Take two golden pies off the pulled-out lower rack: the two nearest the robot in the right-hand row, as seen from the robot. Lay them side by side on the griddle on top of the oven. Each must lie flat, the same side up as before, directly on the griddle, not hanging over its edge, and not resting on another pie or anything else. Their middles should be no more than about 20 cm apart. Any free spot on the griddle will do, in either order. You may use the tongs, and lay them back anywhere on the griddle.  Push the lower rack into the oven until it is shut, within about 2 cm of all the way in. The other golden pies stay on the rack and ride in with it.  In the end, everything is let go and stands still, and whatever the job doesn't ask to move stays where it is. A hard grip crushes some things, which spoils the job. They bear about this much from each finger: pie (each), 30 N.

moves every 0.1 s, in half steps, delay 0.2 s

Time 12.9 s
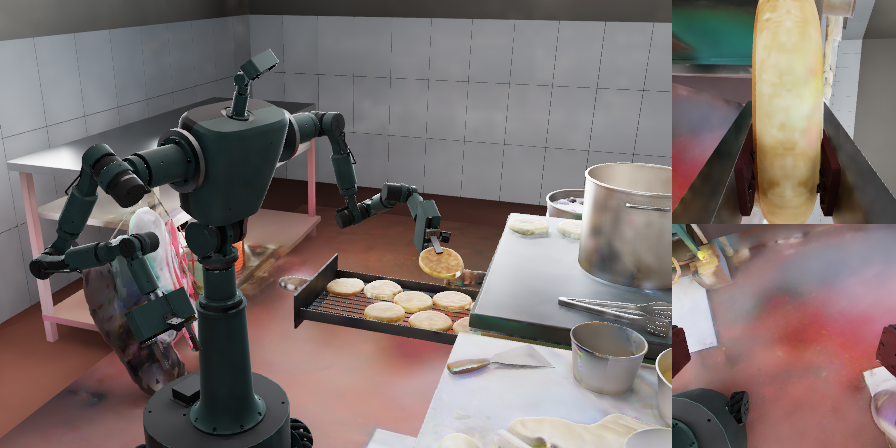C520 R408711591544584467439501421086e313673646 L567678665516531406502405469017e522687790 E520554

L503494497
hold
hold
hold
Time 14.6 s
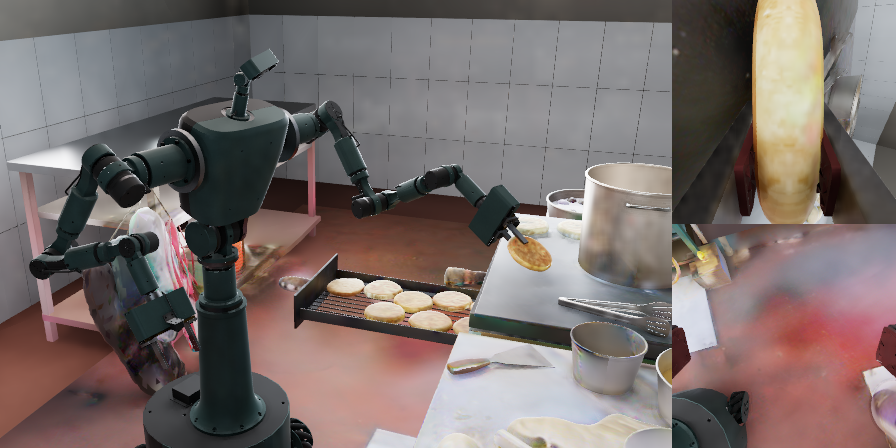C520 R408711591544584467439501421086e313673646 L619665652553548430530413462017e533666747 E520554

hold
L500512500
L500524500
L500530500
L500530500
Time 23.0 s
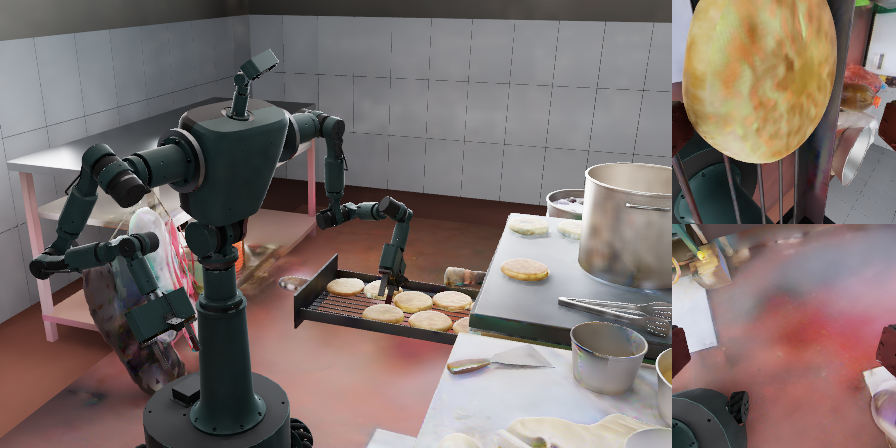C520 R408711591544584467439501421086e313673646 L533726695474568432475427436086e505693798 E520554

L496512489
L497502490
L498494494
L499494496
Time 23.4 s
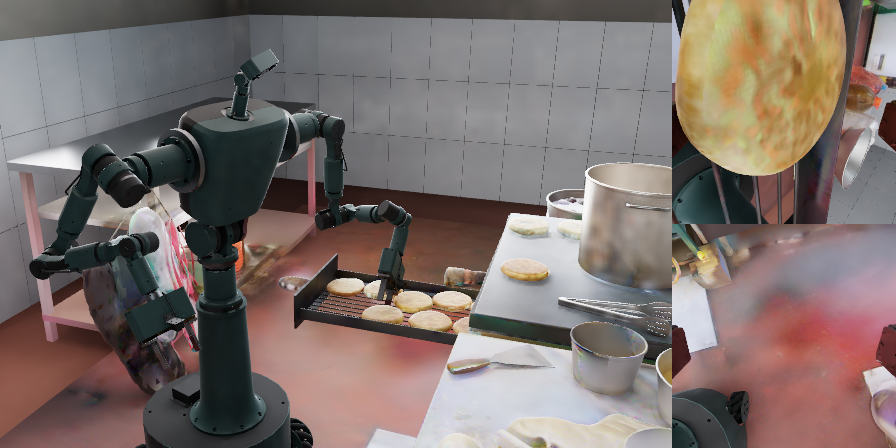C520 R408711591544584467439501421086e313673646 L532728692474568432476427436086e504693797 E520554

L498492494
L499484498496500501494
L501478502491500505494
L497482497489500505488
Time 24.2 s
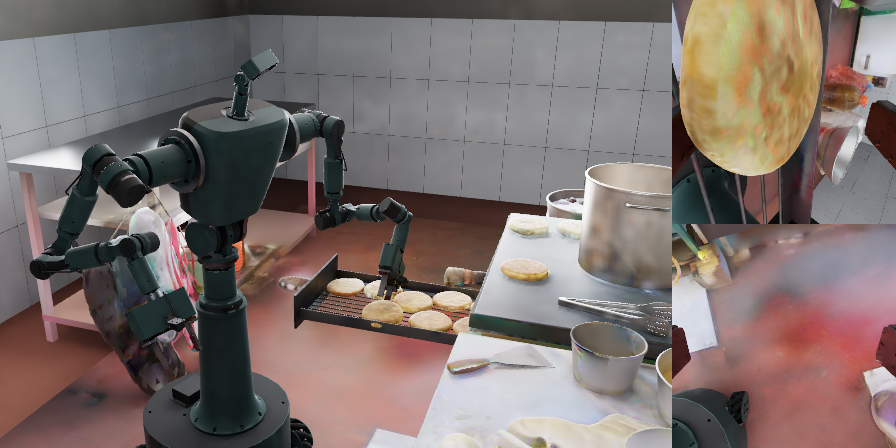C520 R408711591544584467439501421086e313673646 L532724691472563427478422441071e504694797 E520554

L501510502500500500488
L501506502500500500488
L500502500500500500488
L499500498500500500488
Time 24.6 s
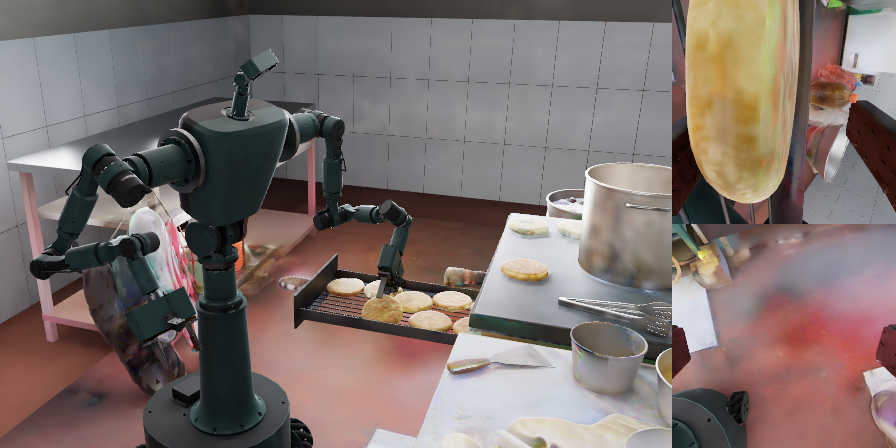C520 R408711591544584467439501421086e313673646 L530724689471559425479419445053e502694797 E520554

L499500498500500500488
L499500498500500500488
L500500500500500500488
L500500500500500500488
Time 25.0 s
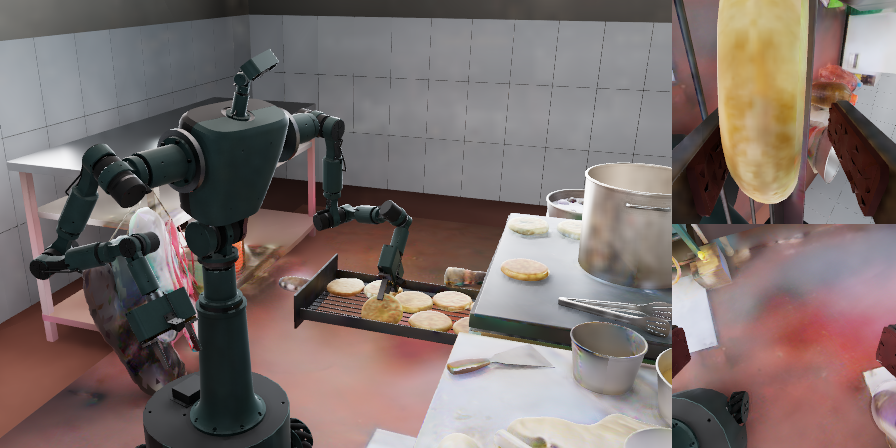C520 R408711591544584467439501421086e313673646 L531724689471559425479419445036e502694797 E520554

L499500498500500500488
L499500498500500500488
L500500500500500500489
L500500500500500500490
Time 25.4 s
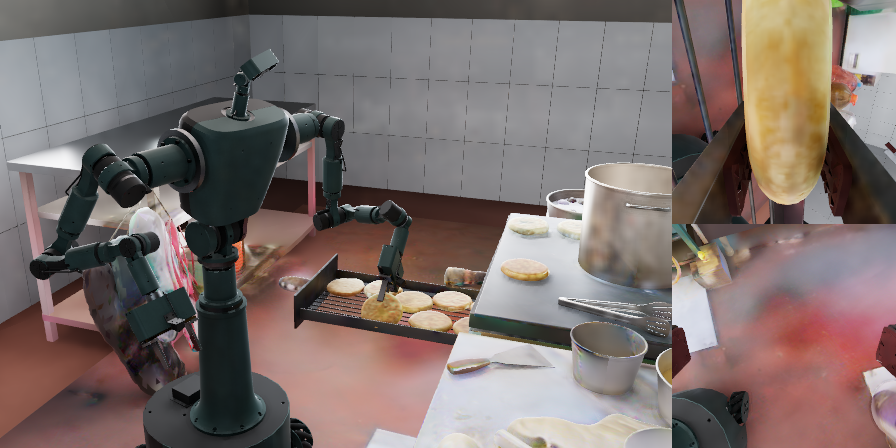C520 R408711591544584467439501421086e313673646 L530724689471559425479419445022e502694797 E520554

L499500498500500500491
L499500498500500500494
L500500500500500500494
L504490505498500501504
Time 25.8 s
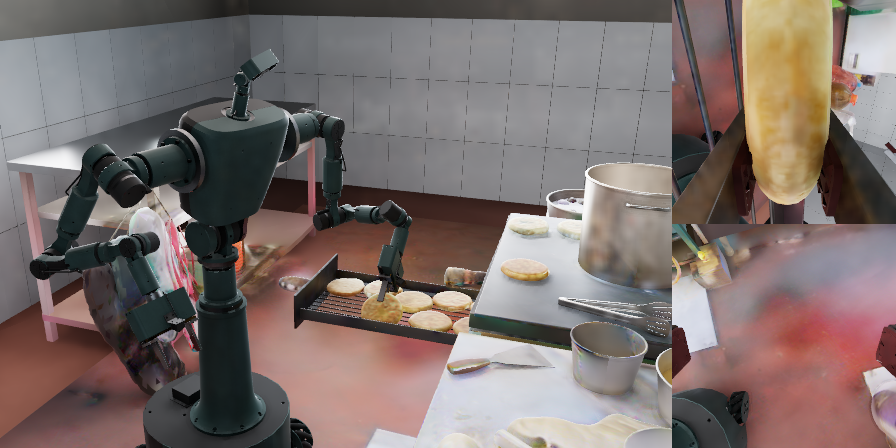C520 R408711591544584467439501421086e313673646 L530724689471559425479419445018e502694797 E520554

L503480510494500502500
L503476510
L504476511497500503500
L504476511495500504500
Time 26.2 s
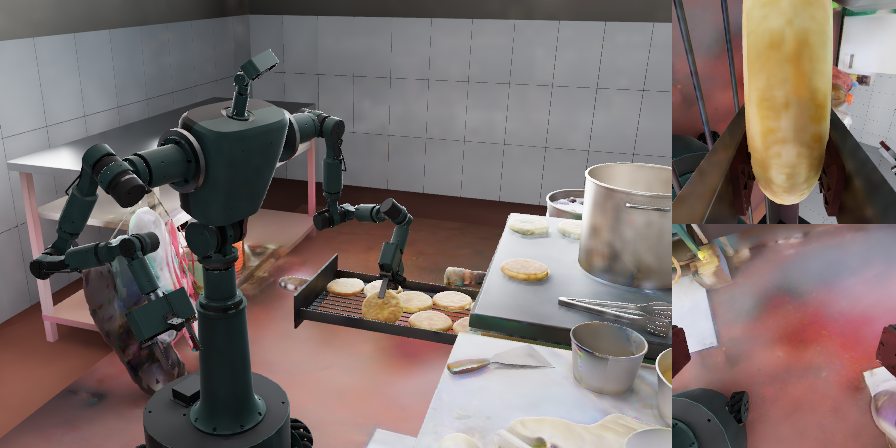C520 R408711591544584467439501421086e313673646 L531722690471557424480418446019e502694798 E520554

L504476511494500502500
L504476511496500501500
L504476511496502501500
L502484508
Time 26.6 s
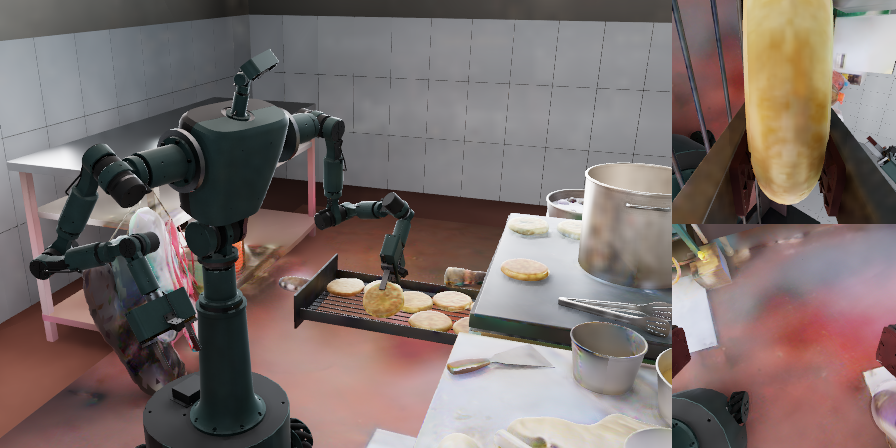C520 R408711591544584467439501421086e313673646 L532716693470554421481416449019e503693800 E520554

L501494502
hold
hold
hold
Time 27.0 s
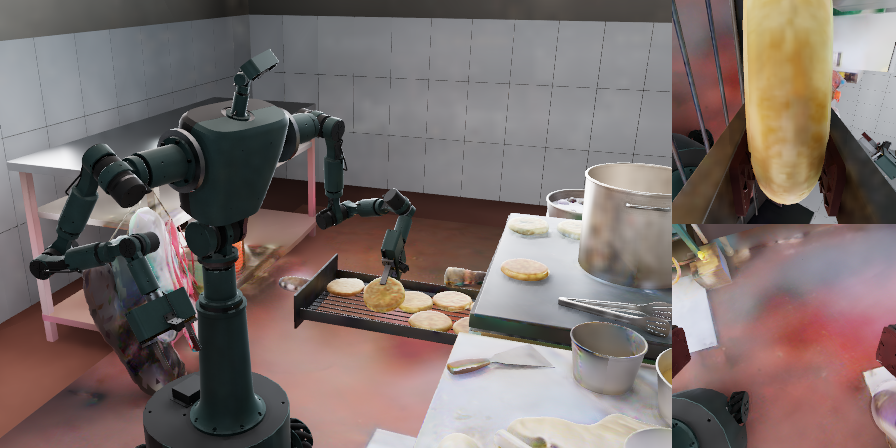C520 R408711591544584467439501421086e313673646 L532714694469553421481415450019e504693800 E520554

L561442467487482491500e509500476
L683292415458446473500e539496423
L640330436466460479500e533496438
L637280462456460478500e540488427
L643250477448454480500e540484421
L569358493471478488500e522488457
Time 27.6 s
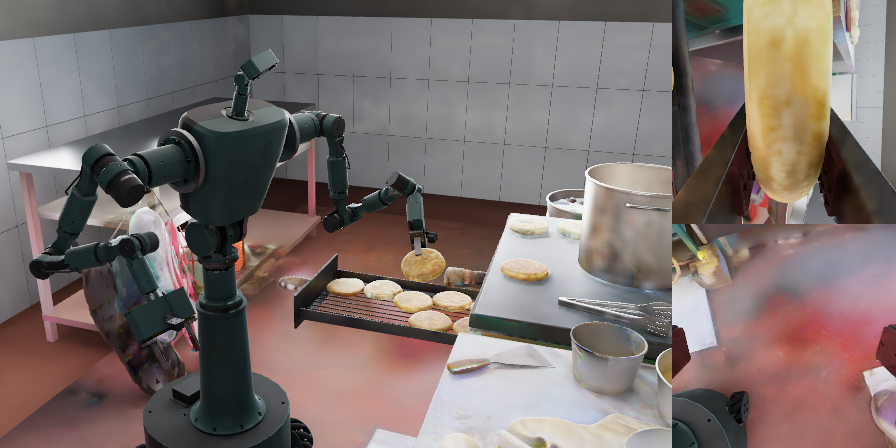C520 R408711591544584467439501421086e313673646 L556687683495538408481409463019e509692792 E520554

L511476501
hold
hold
hold
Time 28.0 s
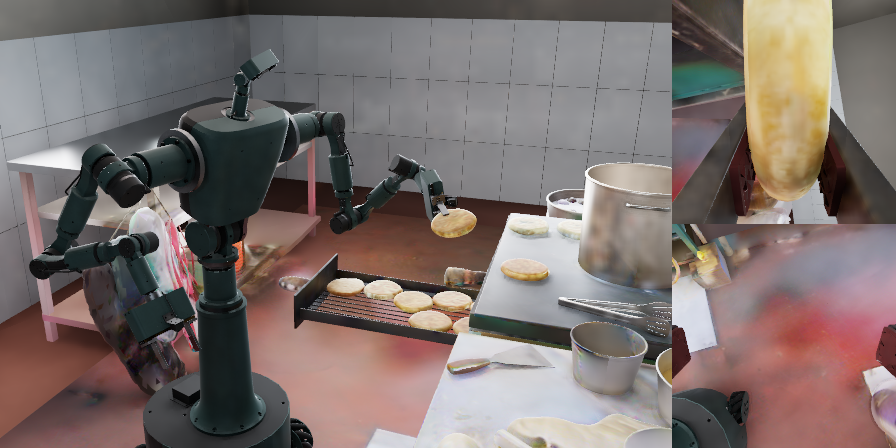C520 R408711591544584467438501421086e313673646 L573656680516517403479404479019e514690781 E520554

L521500500502494499500e501498489
L578504503505480503500e513490462
L641508511509466508500e529476432
L677510518513456515500e541460410
L681510524513452521500e545444394
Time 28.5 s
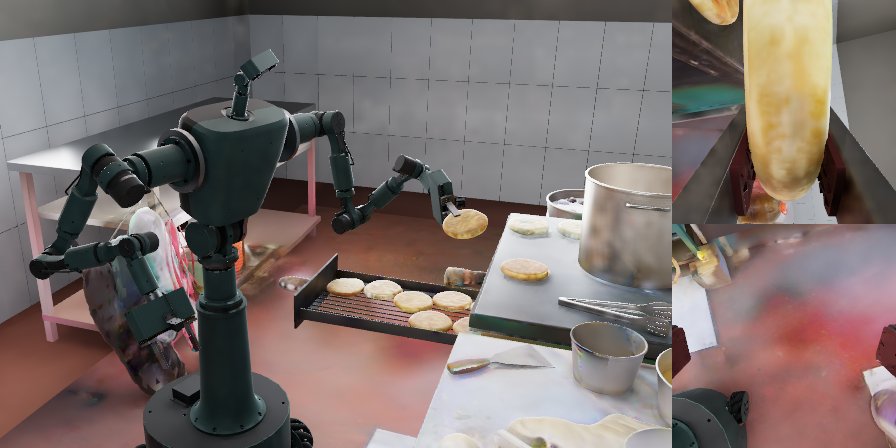C520 R408711591544584467438501421086e313673646 L586658681526521406483405474019e517688776 E520554

L660514522512456526500e542432391
L623516512511462530500e537422396
L584514499509470531500e527424410
L547510490507482523500e519436431
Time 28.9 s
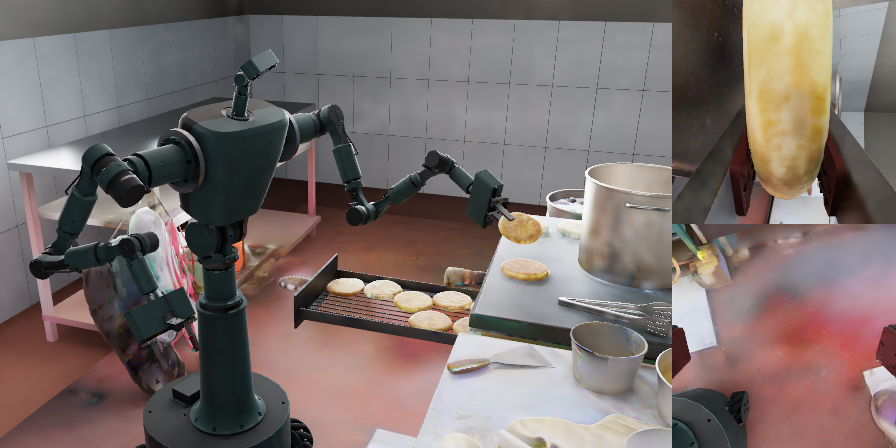C520 R408711591544584467439501421086e313673646 L622662686550538422511408463019e525676755 E520554

L522502489504492513500e508460460
L506498494502498506500e504484486
hold
hold
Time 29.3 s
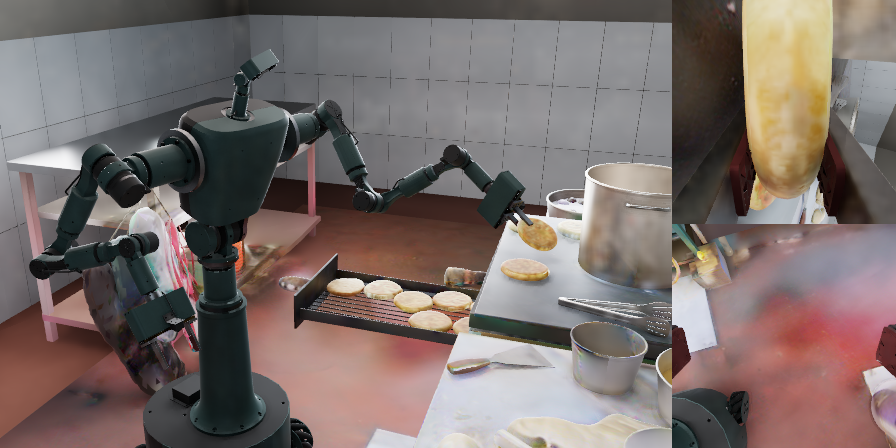C520 R408711591544584467439501421086e313673646 L631664684553549430529413461019e529665742 E520554

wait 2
L500512500
L500524500
L500530500500498500500
L500528500
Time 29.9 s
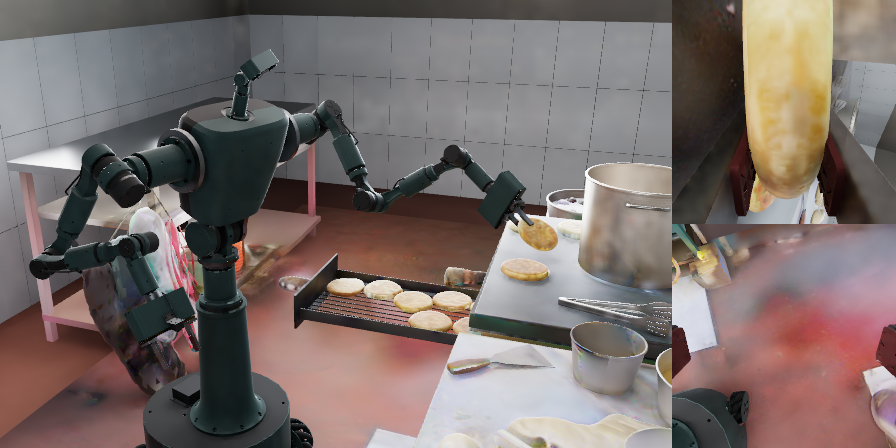C520 R408711591544584467438501421086e313673646 L631665684553549431529413461019e528665742 E520554

L500518500
L500512500e500512515
L500512500e500512515
L501508502499500498520
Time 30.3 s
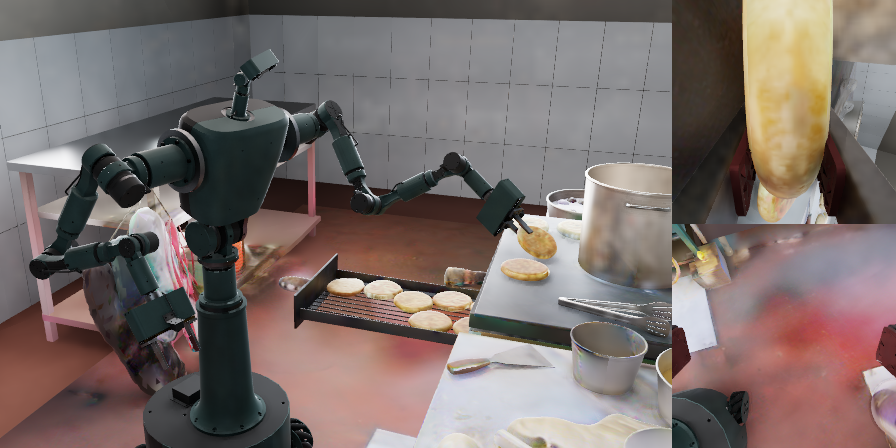C520 R408711591544584467438501421086e313673646 L631671684553549431530413462019e527667743 E520554

L500502500500500500520
L500502500500500500509
hold
hold
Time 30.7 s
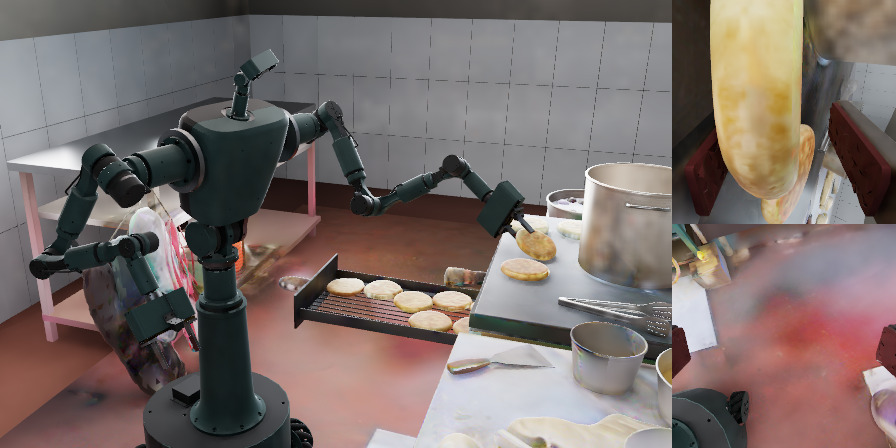C520 R408711591544584467438501421086e313673646 L631672684554548431530412462038e527668744 E520554

hold
L500500500500500500520
L499500498500500500520
L499500498500500500506
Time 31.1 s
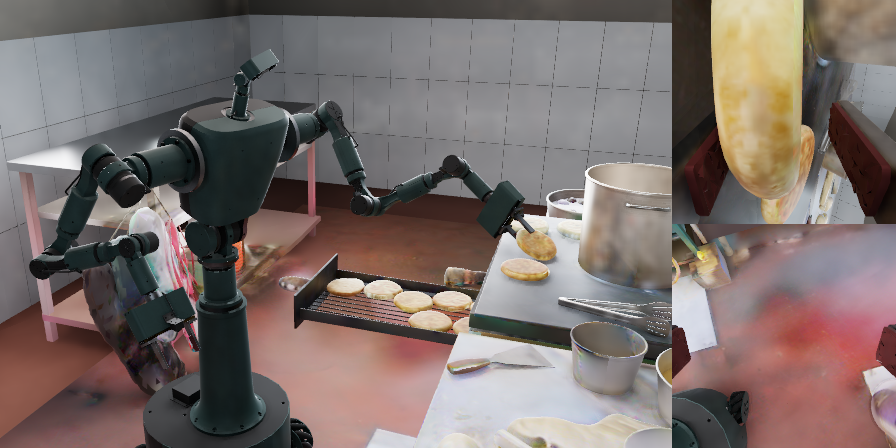C520 R408711591544584467438501421086e313673646 L631672684554548431530412462045e527668745 E520554

hold
hold
hold
L500500500500500500520
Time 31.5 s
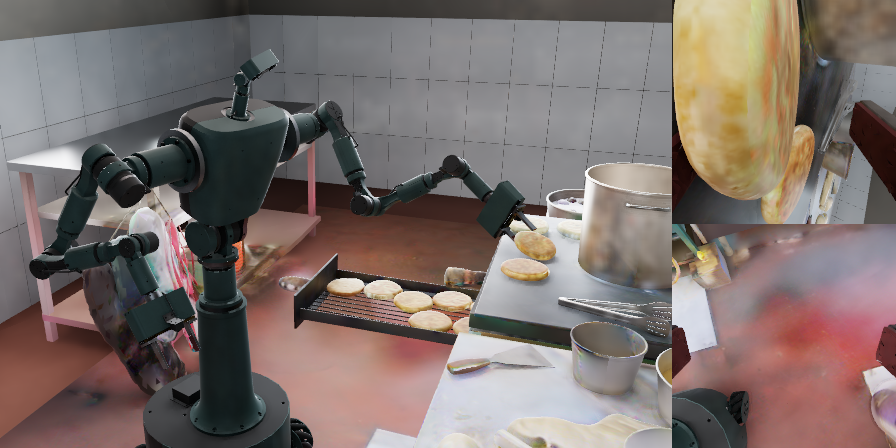C520 R408711591544584467438501421086e313673646 L631672684554548431530412462059e527668745 E520554

L500500500500500500520
L500500500500500500507
hold
hold
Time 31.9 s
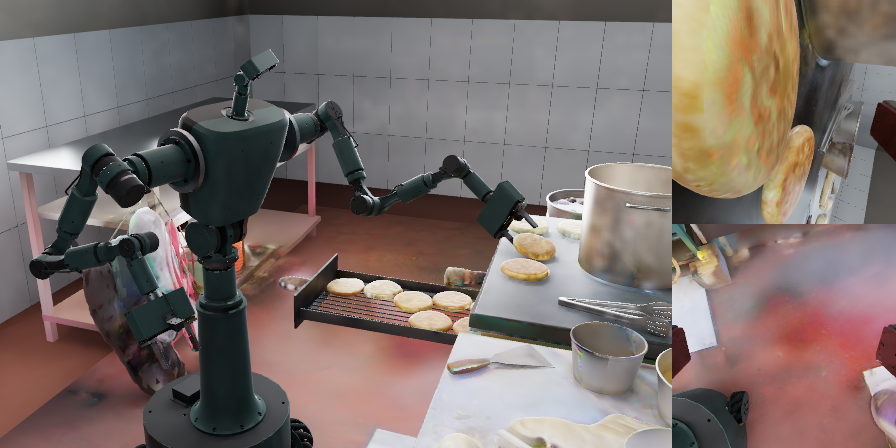C520 R408711591544584467438501421086e313673646 L631672684554548431530412462079e527668745 E520554

hold
L493500511
L485500519
L481502520
L481502520
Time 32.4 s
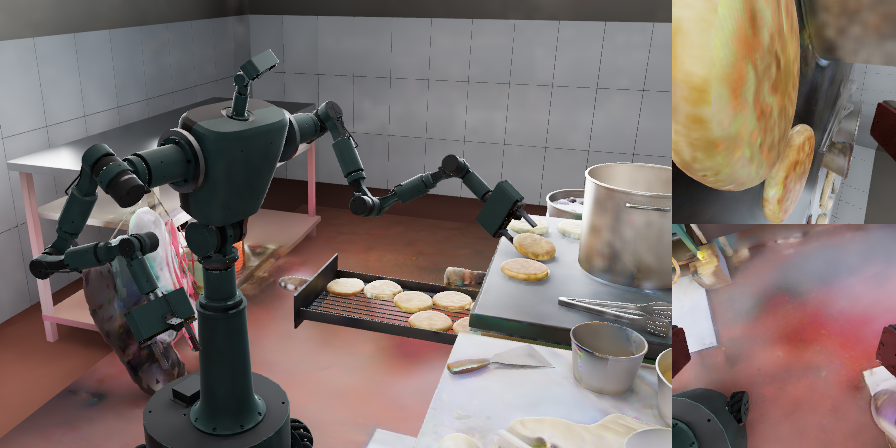C520 R408711591544584467438501421086e313673646 L630671686554548431530412462079e526669745 E520554

L484502522
L491500513
L494490508
L492480509
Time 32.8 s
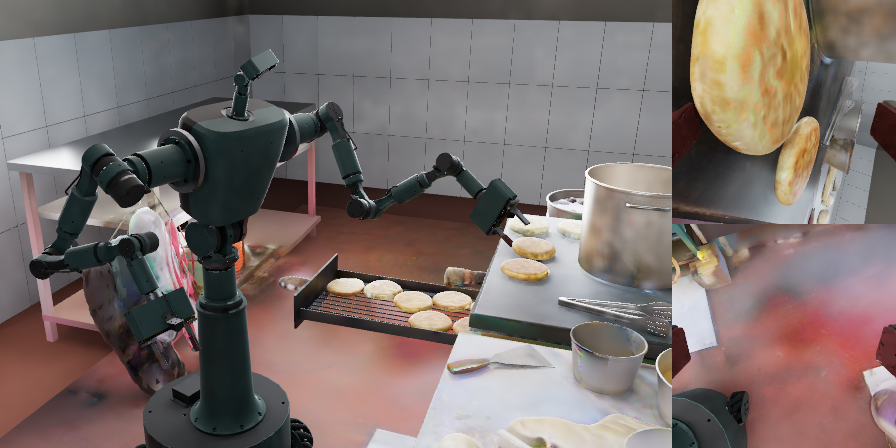C520 R408711591544584467438501421086e313673646 L627671690554548431529412462079e524672746 E520554

L490478509
L491476511
L491476511
L491476511
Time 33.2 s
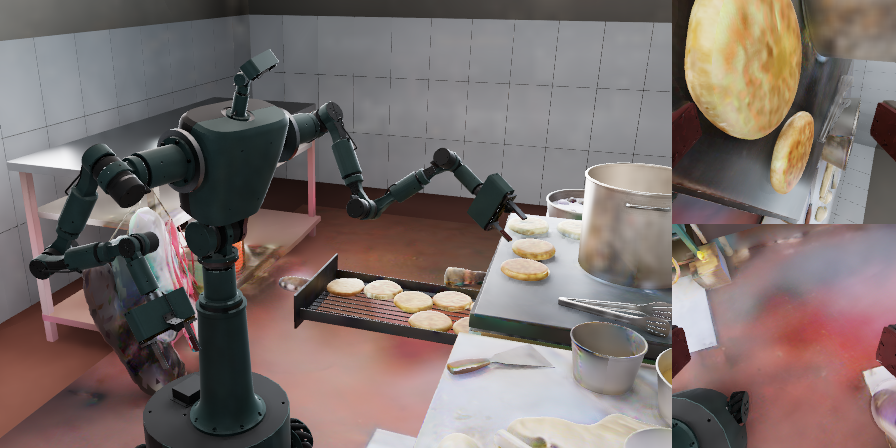C520 R408711591544584467438501421086e313673646 L625668692554548431529412462079e524671746 E520554

L494480508
L496480508500500500494
L494476508500500500494
L494474508500500500488
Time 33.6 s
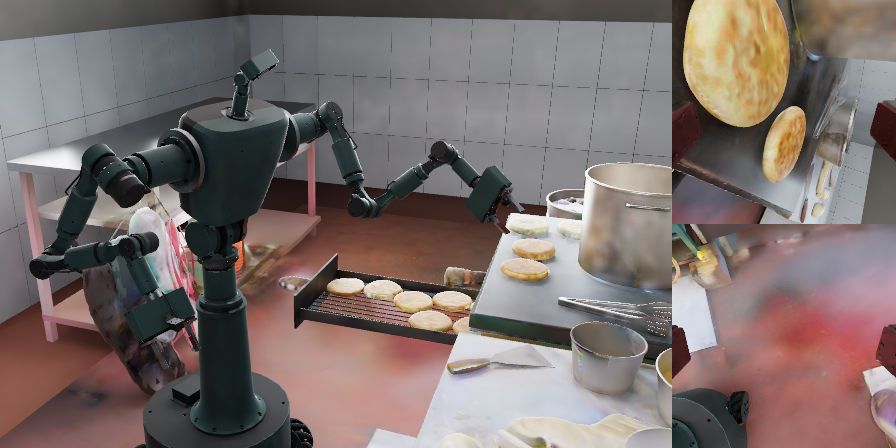C520 R408711591544584467438501421086e313673646 L623663694554548431530412462077e524670745 E520554

L494474508500500500488
L494474508500500500488
L494474506500500500488
L494472506500500500488
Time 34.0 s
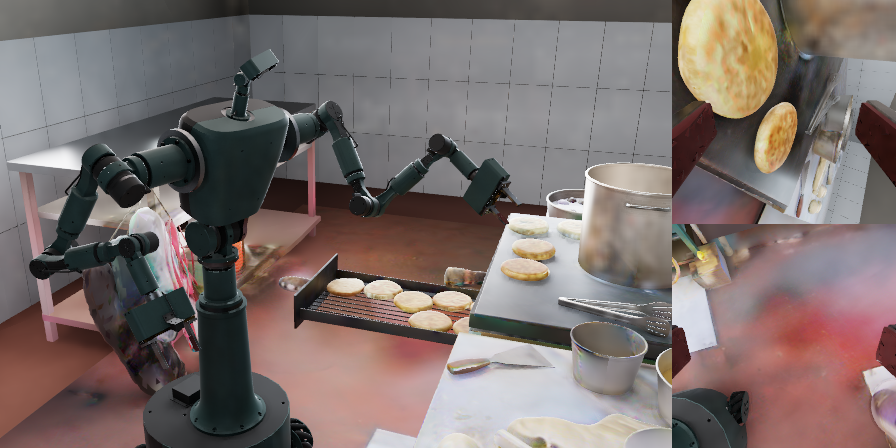C520 R408711591544584467438501421086e313673646 L622657696554548431530412462062e526669744 E520554

L497480505500500500488
L501492502500500500488
L500500500500500500488e505504509
L500500500500500500488e503506510
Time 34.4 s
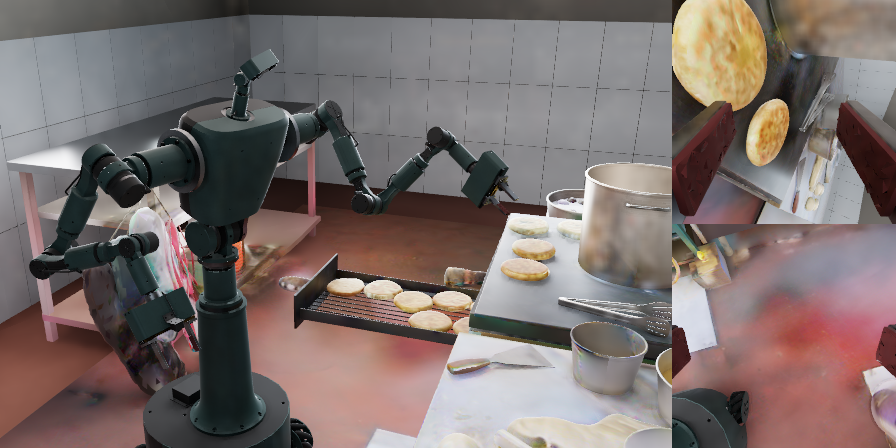C520 R408711591544584467438501421086e313673646 L621653697554548430530412462046e527667744 E520554

L501500502500500500488
L500500500500500500488
L500500500500500500488
L500500500500500500488
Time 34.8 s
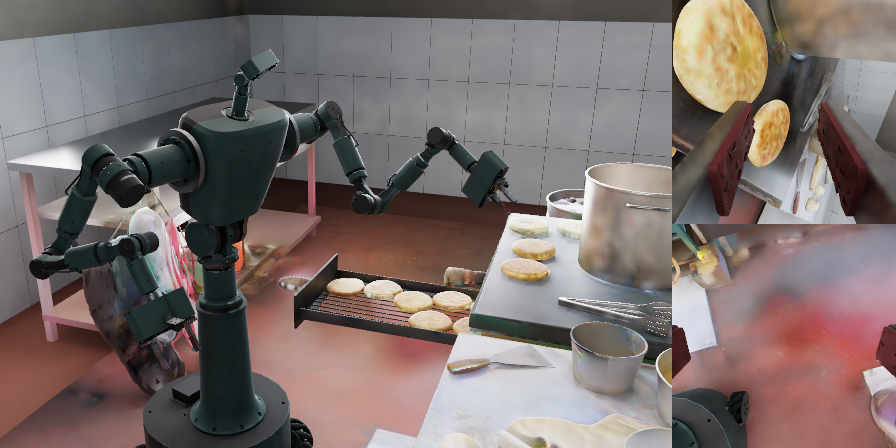C520 R408711591544584467438501421086e313673646 L621653697554548431530412462026e528667745 E520554

L500500500500500500490
L500500500500500500492
L500500500500500500494
L500500500500500500495
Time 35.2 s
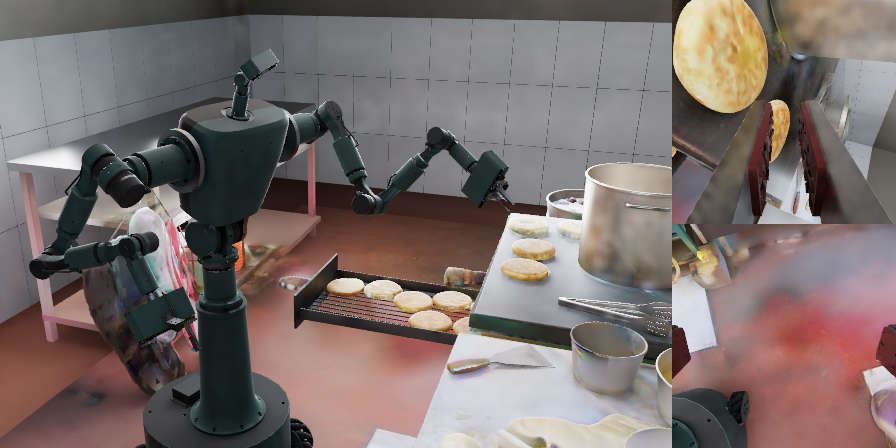C520 R408711591544584467438501421086e313673646 L621653697554548431530412462009e528668745 E520554

hold
hold
hold
L497508503e497504503
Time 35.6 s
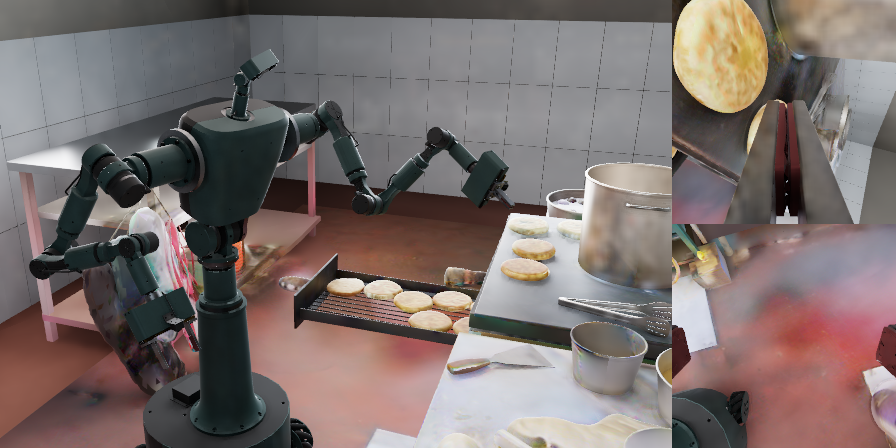C520 R408711591544584467438501421086e313673646 L621653697554548431530412462000e528668745 E520554

L486530510499502504500e490516509
L471560522501506510500e481528520
L456584533504510511500e470542530
L441604546504510513500e456552541
L422620558503512518500e443560553
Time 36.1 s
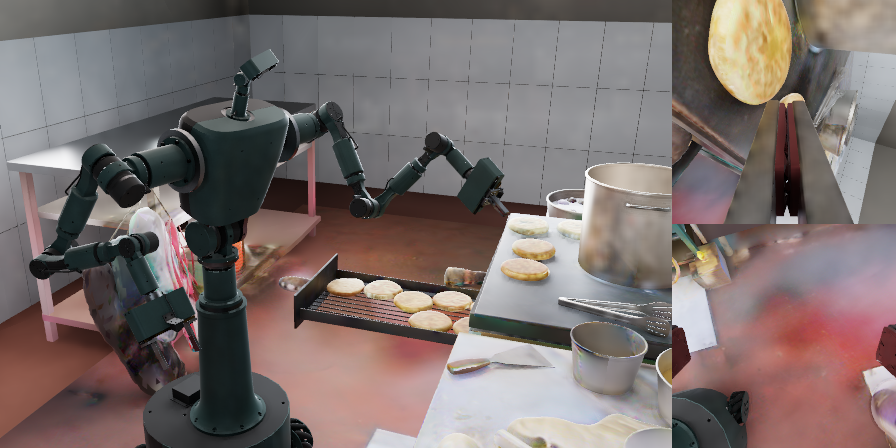C520 R408711591544584467438501421086e313673646 L617662700549551429532414461000e524673749 E520554

L404626569504514520500e432562563
L389624582505516517500e422562572
L374618592507518517500e410556582
L359608598507518517500e400548590
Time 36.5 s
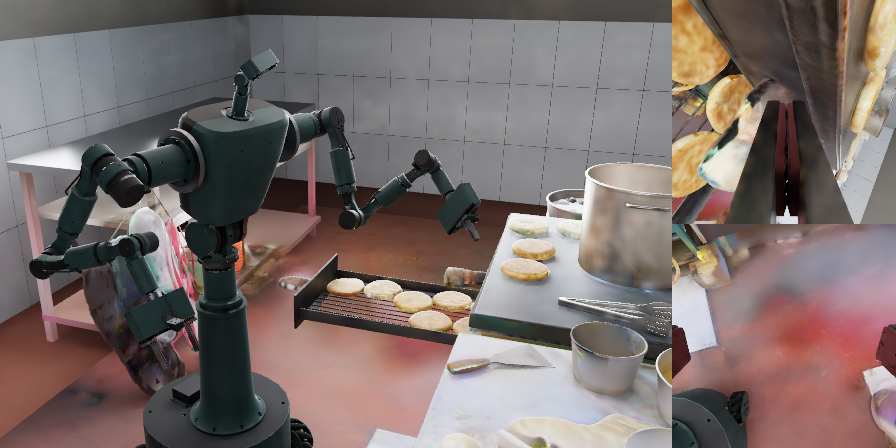C520 R408711591544584467438501421086e313673646 L599686713535558426538419455000e512685760 E520554

L348592604509520514500e393538594
L337578609510522513500e386524598
L332558607512524511500e387510600
L331538603512526511500e386494598
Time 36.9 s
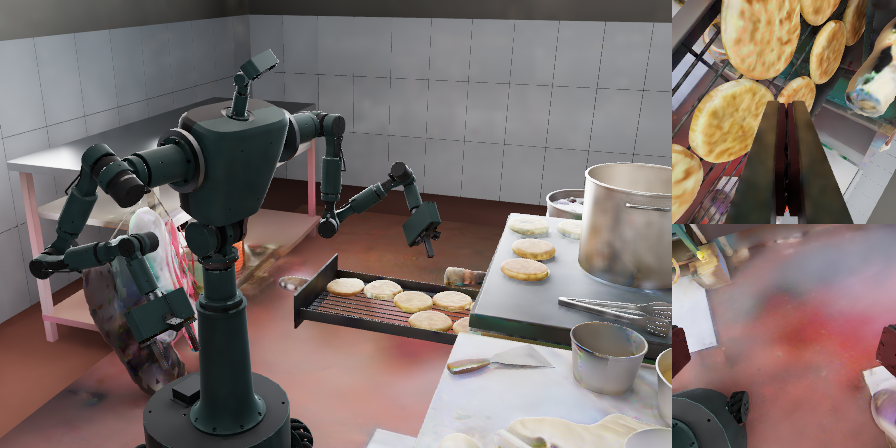C520 R407711591544584467438501421086e313673646 L572705732520564426539425446000e493694777 E520554

L332522599514528510500e390480597
L333506590513530508500e394468592
L339492582511532509500e402458583
L351482574511532509500e413450577
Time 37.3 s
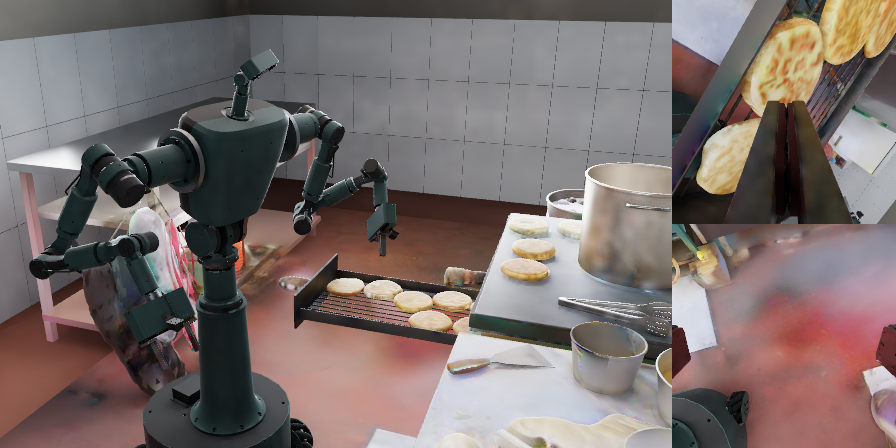C520 R408711591544584467438501421086e313673646 L531713756498571430531434432000e467692800 E520554

L363476564511530509500e421446569
L379474555509528510500e434446556
L397474545507524510500e445450546
L418476534506520506500e459458536
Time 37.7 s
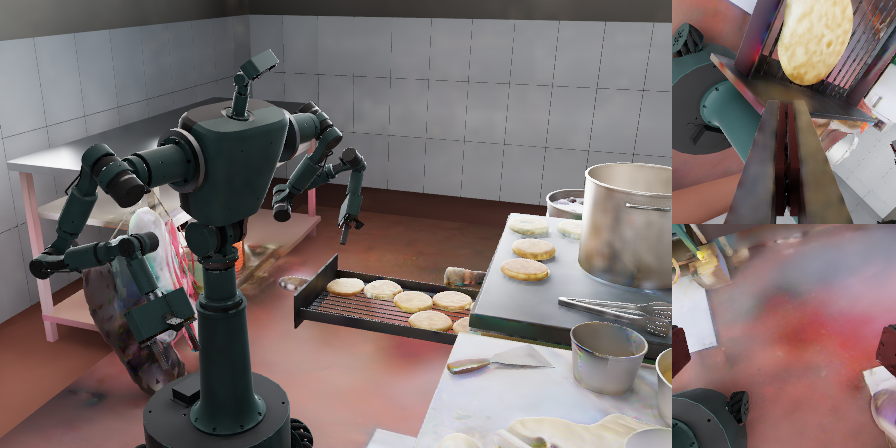C520 R408711591544584467438501421086e313673646 L501709771478576439517441421000e449682815 E520554

L443480524504516505500e470468526
L467488515501508504500e486482515
L487496506e493492504
hold
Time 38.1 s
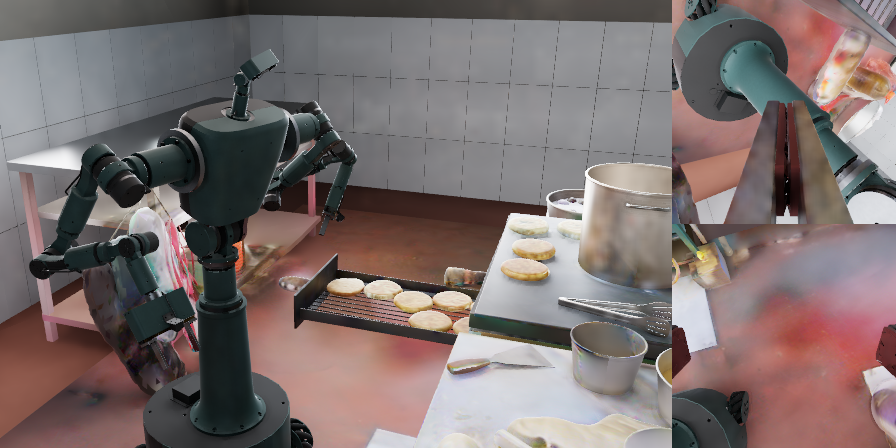C520 R408711591544584467438501421086e313673646 L485704778466576445509444417000e441674822 E520554

hold
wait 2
L500500494498500501500e498498501
L498504482489500499500e485490498
L496508468478498496500e465478494
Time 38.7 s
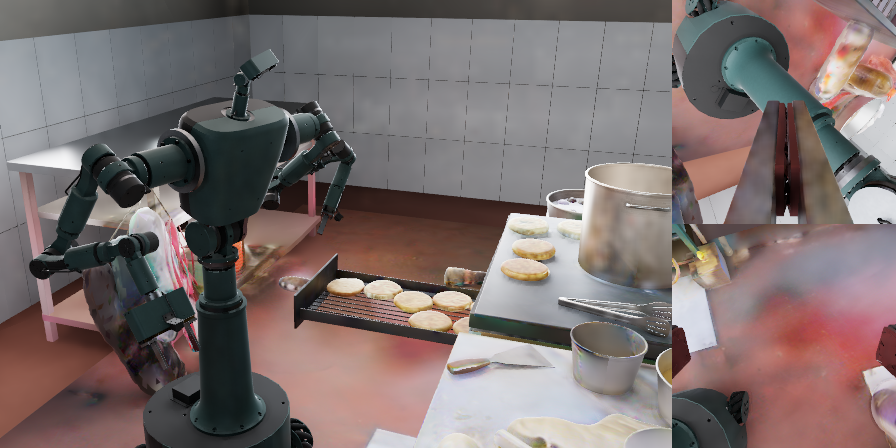C520 R408711591544584467438501421086e313673646 L484704778466576445508444417000e440673823 E520554

L497512457470492492500e451466492
L500516454469486489500e442456489
L501522458471482488500e439450486
L504528465474476485500e440446483
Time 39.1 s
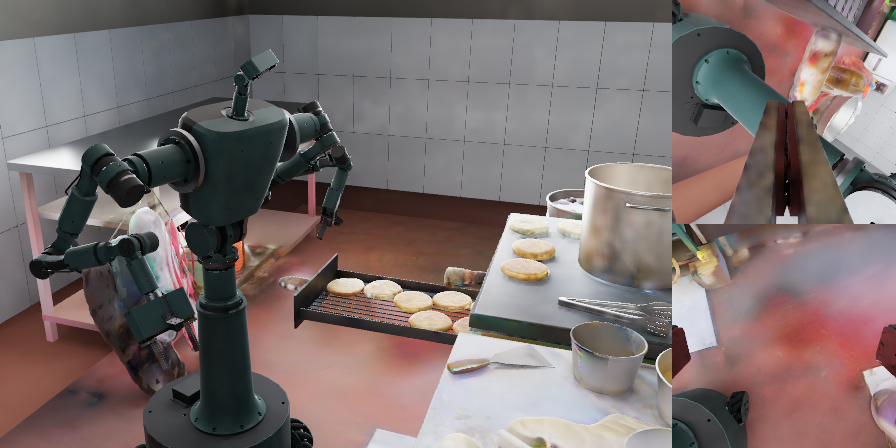C520 R408711591544584467438501421086e313673646 L484706770472567431507430429000e432667822 E520554

L506536477480472483500e441442479
L504540492489472485500e448444481
L503542503497474484500e456448480
L499540511502476487500e462454480
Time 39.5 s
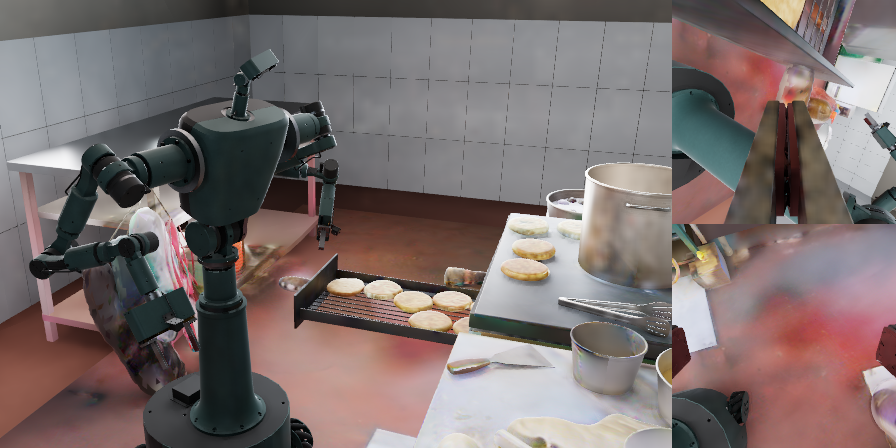C520 R408711591544584467438501421086e313673646 L486713764494556417508418444000e420656818 E520554

L496532514504482492500e474464483
L495520510503490495500e484480490
L499508503e492490496
hold
